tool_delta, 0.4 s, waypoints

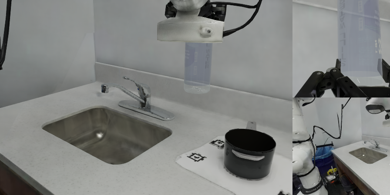R 139 58 723, 30 47 83, -94 1 33, 64. Camera 530, 0 33 94, 100 0 0

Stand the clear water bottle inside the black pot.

R589365425519500512460
